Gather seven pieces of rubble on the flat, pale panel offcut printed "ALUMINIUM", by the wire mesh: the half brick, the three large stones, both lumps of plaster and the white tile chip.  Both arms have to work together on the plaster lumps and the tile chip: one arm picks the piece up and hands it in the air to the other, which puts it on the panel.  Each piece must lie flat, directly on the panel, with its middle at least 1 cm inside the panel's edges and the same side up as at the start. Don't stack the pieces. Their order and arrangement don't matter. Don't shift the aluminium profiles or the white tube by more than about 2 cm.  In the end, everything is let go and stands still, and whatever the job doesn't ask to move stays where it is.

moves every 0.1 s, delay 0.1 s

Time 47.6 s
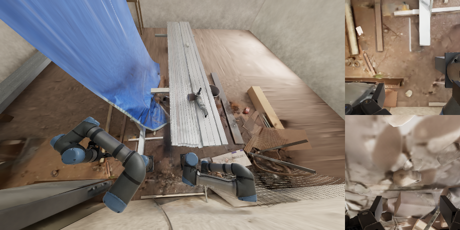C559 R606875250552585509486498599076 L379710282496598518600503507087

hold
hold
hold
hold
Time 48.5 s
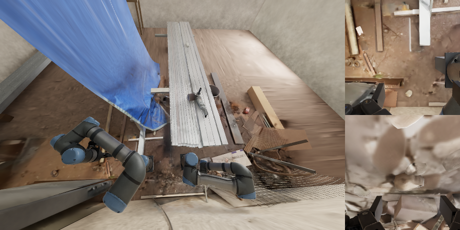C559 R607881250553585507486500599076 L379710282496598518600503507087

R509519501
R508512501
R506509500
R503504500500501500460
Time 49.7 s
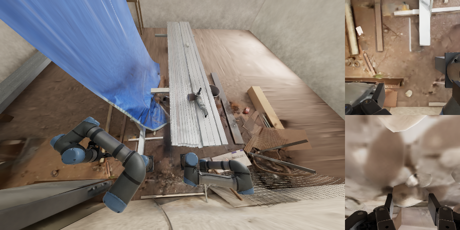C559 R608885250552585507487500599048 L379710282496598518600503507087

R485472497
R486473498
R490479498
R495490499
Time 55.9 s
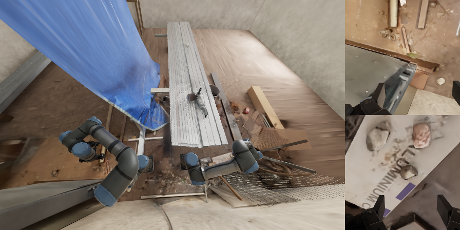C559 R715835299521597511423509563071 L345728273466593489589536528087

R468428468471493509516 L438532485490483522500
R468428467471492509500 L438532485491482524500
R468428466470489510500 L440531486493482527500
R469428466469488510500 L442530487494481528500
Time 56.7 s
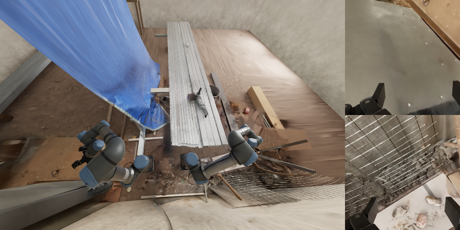C559 R693784274503581441405521523087 L304749264429551452526583550087

R482438472472483516500 L470519495506484530500
R484442474473483517500 L474518496508485530500
R488446475474484518500 L479517496510486530500
R490449477475484518500 L481516497511486530500
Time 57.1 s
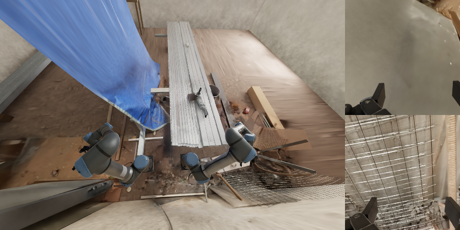C559 R688765265503559420400506501087 L295755262424530442488581558087

R494452478476484519500 L485516498512486530500
R495454480476484520500 L486516499513486529500
R498458481476484522500 L489516500514487529500
R499460482477484523500 L489516501515488529500
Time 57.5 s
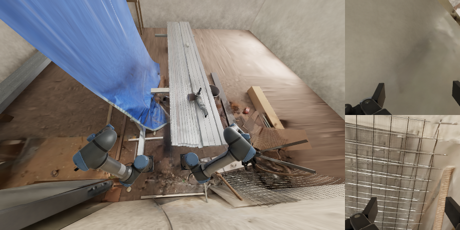C559 R686748257509533406404478483087 L289761261428511432450559563087

R502465482478484524500 L492516501516488529500
R503467483479483524500 L493517501517488528500
R505474484480483525500 L494517502517487528500
R505477485481482526500 L494517503518488528500
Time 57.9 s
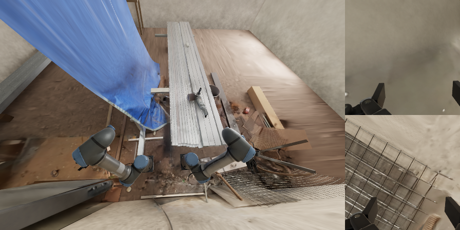C559 R686735250525509404423441474087 L286767262438501421423518561087

R506485487481482527500 L495518504518487528500
R506489488482481527500 L496519505518488528500
R506498490483480528500 L497521506519487526500
R505504491485480529500 L497522507519488526500
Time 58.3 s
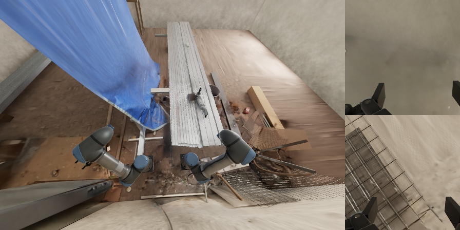C559 R689731247544500410451416476087 L284773263450500413415481549087

R502515493486479530500 L497523508520487525500
R500523494487479530500 L497524509520486526500
R496534497488478531500 L498525511521486525500
R494540499489477532500 L498526512521486524500
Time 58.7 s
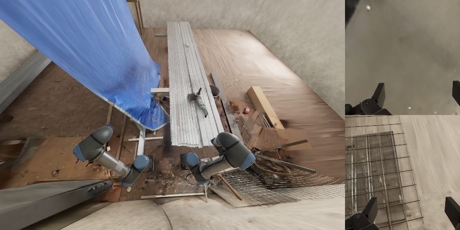C559 R689738244566506425492401485087 L283782266464509407421444525087

R488549502491477533500 L498528515522486523500
R484554504493477533500 L497530517523485522500
R478562507494477533500 L497532520523484522500
R475565509495477533500 L497533522523484521500
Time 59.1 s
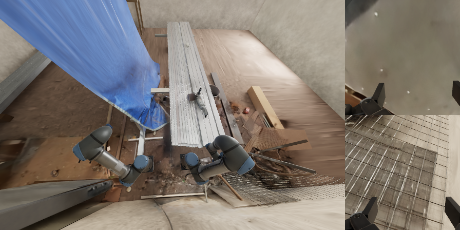C559 R685756245578529444535406501087 L282792272476527407440420493087

R469570511496477533500 L498536526524483520500
R466571512496477532500 L498537528525483519500
R461572513497477532500 L497539531526483517500
R458572514497477532500 L497540533526483516500
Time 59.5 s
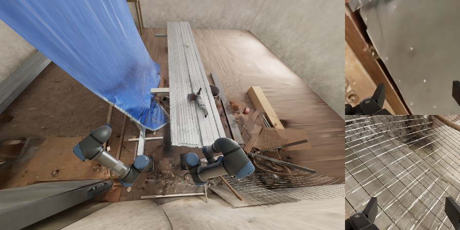C559 R672785250571562467570433524087 L281807283487553416471417452087

R455570514498476531500 L498543537526482514500
R453569513498475530500 L499544539526481513500
R452568511497474530500 L499547543527481511500
R450567510497473529500 L499548545528481510500
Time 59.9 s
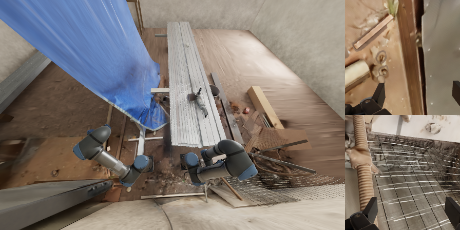C559 R655811255549585484579464549087 L281823297493576436498436423087

R451565509496471528500 L499550548529481508500
R452563508497469526500 L500551549529481507500
R456561506496467523500 L501553550528482504500
R457560505496466521500 L502554550527482503500
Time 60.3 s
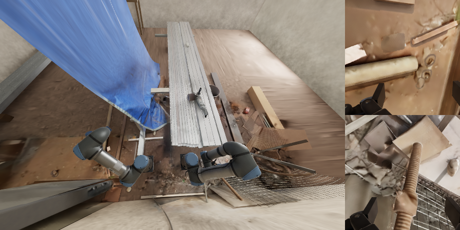C559 R638834258522597494561491578087 L281841315497594467524468408087

R465560504495464519500 L502555546525485501500
R471561503494464517500 L502556543523486500500
R482559502494467513500 L502551531516491499500
R489556501494472510500 L502546522511493499500
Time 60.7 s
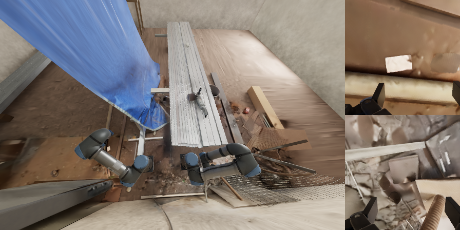C559 R626856259503600492521507597087 L281861331500600495540495409087

R497541499496482506500 L501532510505497500500
R499529499497490503500 L500523505503499500500
R500512499499497500500 L500510501
R500505500 L500505500
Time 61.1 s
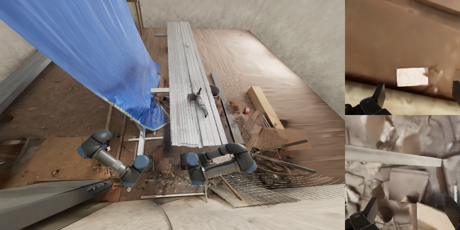C559 R625868258500599488505512599087 L282870333500600499542499409087

hold
hold
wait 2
R499505499500502501500 L500504500
R498510499 L500507501
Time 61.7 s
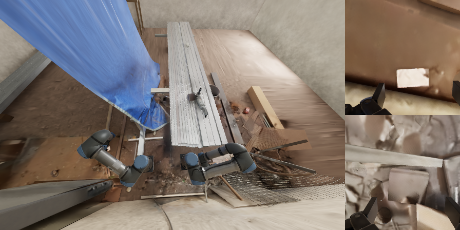C559 R625868258500599488504512599087 L282871333500600500542500409087

R497523498500506500500 L499516501
R495531497500508500500 L499523502
R496535496500508500500 L499530502
R498532496500504500500 L499531502
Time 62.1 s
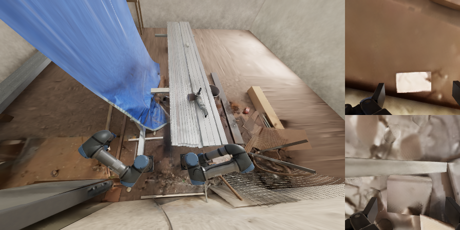C559 R624877257499599488511512599087 L282877333500600500542500409087

R500525497 L499526501
R500520498 L500522501
R500513499 L500516501
R501511499 L500514501
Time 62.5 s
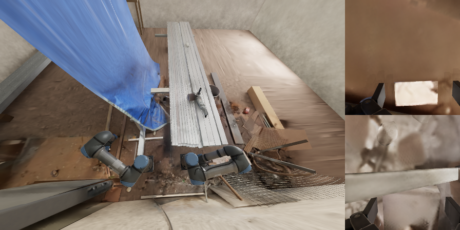C559 R623886256498599488514512598087 L282887333500600500542500409087

R501506499 L500509501
R501503499 L500507501
R500499500500500500460 L499502501500499500460
R501499500500500500460 L499499501500499500460
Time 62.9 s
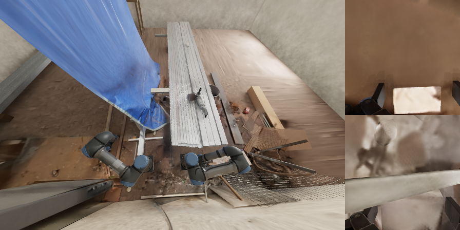C559 R623888256498599488514512598086 L282890333500600500542500409087

R501498500500500500460 L500497501500499500460
R501498500500500500460 L500497501500500500460
R501498500500500500460 L500497501500500500460
R500498500500500500460 L499497501500500500460
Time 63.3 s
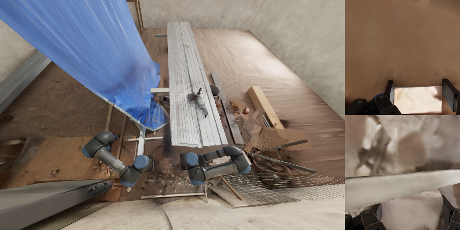C559 R623887256498599488514512598073 L282890334500600500543500410066

R500498497 L505494501500500500460
R499498495 L511491502
R498497489 L526484503
R497496486 L536480504
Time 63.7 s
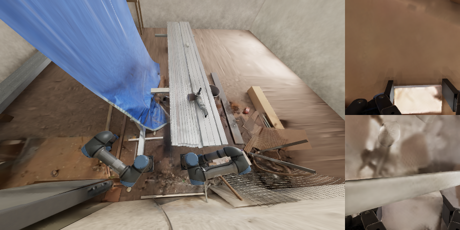C559 R623887255498599488513512598073 L286887334501600500543499410066

R497491484 L548475505
R498487486 L551473506
R499478492 L541478505
R500472497 L527484503
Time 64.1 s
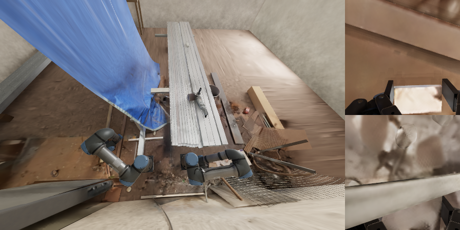C559 R621883249498599488514512598071 L304879335501600499543499410066

R501464500 L510492502
R501462500 L504495502
R501468500 L499498502
R501475500 L499498502
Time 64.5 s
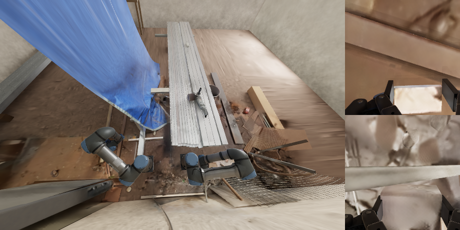C559 R622872249498599488514512598071 L307877335501600499543499410065

R501487500 L499498502
R500494500 L499499501
hold
hold
